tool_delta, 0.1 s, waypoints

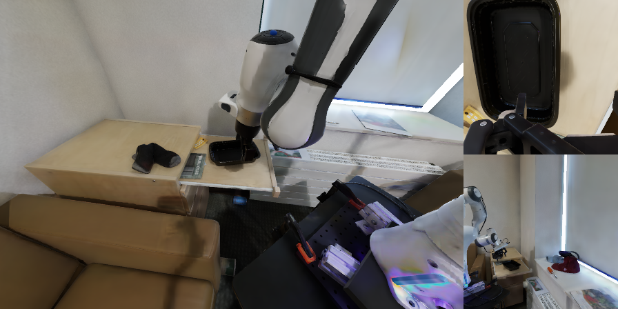R 53 326 423, -5 95 32, 20 32 -93, 90. Camera 409, 4 64 77, 100 -6 0

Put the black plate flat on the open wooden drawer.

done
